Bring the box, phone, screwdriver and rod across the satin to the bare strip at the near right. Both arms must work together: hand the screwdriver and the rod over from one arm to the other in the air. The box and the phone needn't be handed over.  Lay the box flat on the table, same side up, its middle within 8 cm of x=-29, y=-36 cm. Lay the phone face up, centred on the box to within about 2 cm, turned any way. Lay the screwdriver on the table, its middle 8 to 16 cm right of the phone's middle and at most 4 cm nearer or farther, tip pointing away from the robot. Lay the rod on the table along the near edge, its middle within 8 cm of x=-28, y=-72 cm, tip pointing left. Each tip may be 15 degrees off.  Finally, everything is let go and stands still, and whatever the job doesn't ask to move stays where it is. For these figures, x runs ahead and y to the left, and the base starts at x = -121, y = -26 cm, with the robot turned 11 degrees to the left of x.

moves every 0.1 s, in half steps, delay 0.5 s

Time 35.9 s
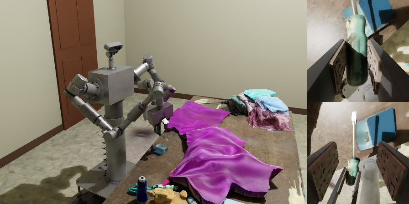C521 R513686611509597521419520445042e448681597 L507697628514594469409499457022e531659727 E500530

R501516506498496501500
R500532512498492501500
R501522509499494498500
R499518505500496500500
R499522505
R501522506500496500500
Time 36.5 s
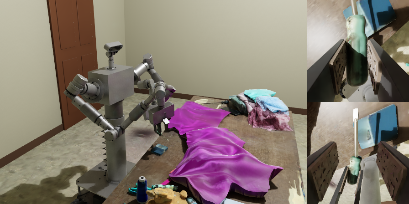C521 R514687612507597521419518445042e449680597 L507697628514594469410499457022e531659727 E500530

R500514504
R499512503
R501512502e492504491
R501512502e492502491
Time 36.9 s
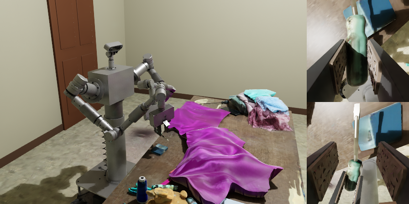C521 R514691613507598521420518442042e447682598 L507697628514594469410499457022e531659727 E500530

R500510500
R499510503
R499510503
R501506502
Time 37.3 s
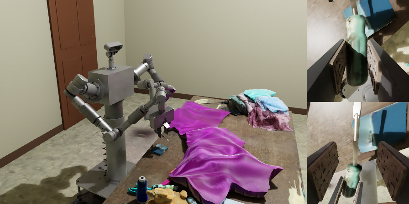C521 R514695615506598521422518440042e446684598 L507697628514594469410499457022e531659727 E500530

hold
hold
hold
R500500500500500500460
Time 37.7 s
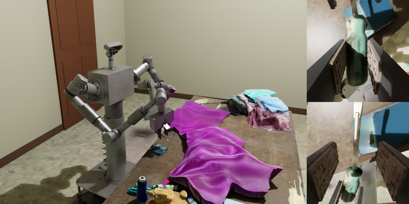C521 R514697615506598521422518440042e444685598 L507697628514594469410499457022e531659727 E500530

R500500500500500500460
R500500500500500500478
R499500498500496500495
hold
hold
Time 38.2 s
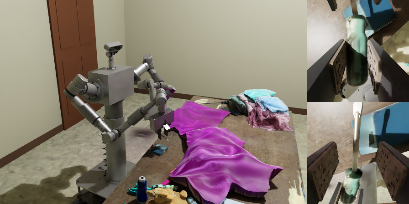C521 R514697615506598521422518440032e444685598 L507697628514594469410499457022e531659727 E500530

hold
hold
hold
hold
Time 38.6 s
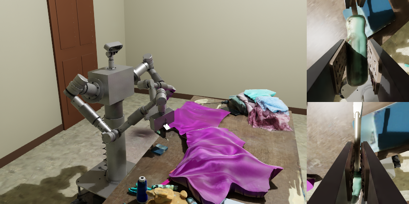C521 R514697615507598521421518442006e444685598 L507697628514594469410499456022e531659727 E500530

hold
hold
L500500500500502500528
L500500500500502500528
R501500502500506500496 L500500500498494501513
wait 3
L495458508
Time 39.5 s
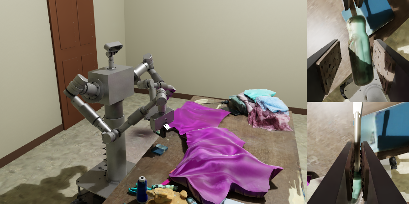C521 R514697615506598521424518438006e444685598 L507696628514594469409500460042e531659727 E500530

L490418518
L506410534500496500500
L526424547500492500500
L542434559500490500500
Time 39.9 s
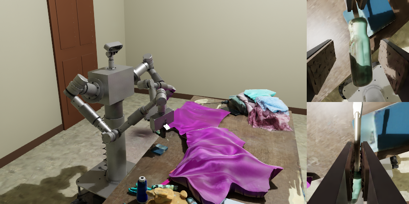C521 R514697615506598521423518439006e444685598 L507696628514594469409500458049e532658727 E500530

L548442565500488500500
L530468538500492500500
L510492508
hold
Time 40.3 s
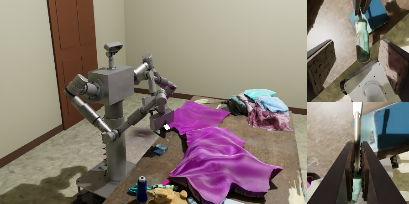C521 R514697615506598521423518439006e444685598 L507681634515594469410500456049e534653726 E500530

hold
hold
R499504491500496500496e497498490
R495518468497484499496e485498467
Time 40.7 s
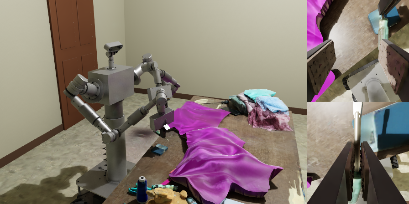C521 R514697615506598521423518439006e444685597 L515671643518594470413501450049e540651729 E500530

R486534438497472499496e469496437
R476548414498464501496e453492414
R466556397499460503496e443486404
R457556393499462503496e436482405
R452548400501468502496e435480415
R456538419502474503496e445480435
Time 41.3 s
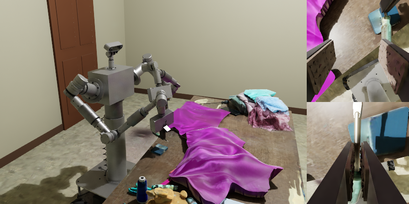C521 R513700611505598520428518433006e442685593 L516671643518594470413501450049e540651729 E500530

R472522449502486503496e466486459
R488508479e486494485
R497502495
hold
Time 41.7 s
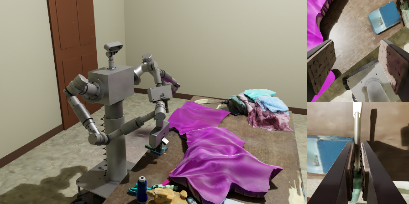C521 R506711591498598521451517415006e431682575 L516671643518594470413501450049e540651729 E500530

hold
hold
R500504500 L500500500500500500511
R501508502 L500500500500500500511
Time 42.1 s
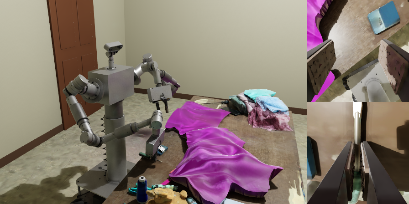C521 R500715581495598521458517411006e423680567 L515671643518594470413501450049e540651729 E500530

R501510502
R500508500
R499508498
R500510500
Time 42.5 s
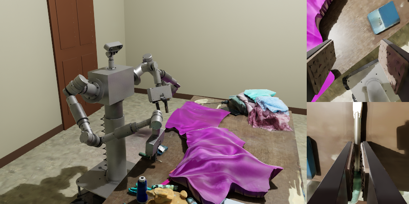C521 R500715581495598521458517411006e423680567 L515671643518594470413501450053e540651729 E500530

R500500500
R500500500
R500502500
R500498500
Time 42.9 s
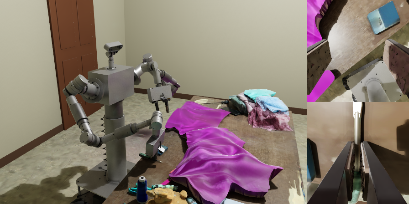C521 R501717582495598522458518411006e423680567 L515671643518594470413501450060e540651729 E500530

R498498501
R497498499
R499500498500500500524
R500502500500500500524
R500500500500500500511
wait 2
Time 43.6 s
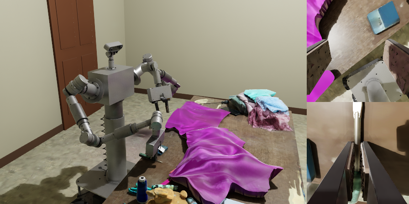C521 R501717582496598522458518411006e423680567 L515671643518594470413501450060e540651729 E500530

hold
R499462498
R497424495
R494410487
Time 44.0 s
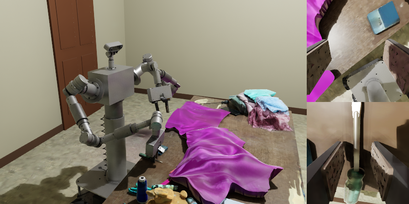C521 R501717582495598522458518411028e423680567 L515671643518594470413501450060e540651729 E500530

R490414480
R488414477
R488414477
R493448485
R500484496
hold
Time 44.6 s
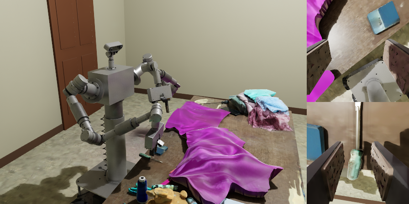C521 R499703580494597522458517411028e426675565 L515671643518594470413501450060e540651729 E500530

hold
L510498501498498501500e502504503
L542494503496494505500e512514516
L587492508494490509500e526526531
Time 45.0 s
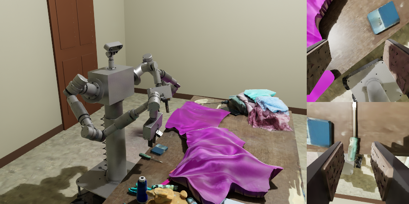C521 R497689576496598521458518411028e429669562 L515671643518594470413501450060e540651729 E500530

L634494520490484511500e536538548
L673500538488476512500e541550564
L714510567488468512500e541558580
L744524605488464512500e542564596
L756542649492460510500e536568609
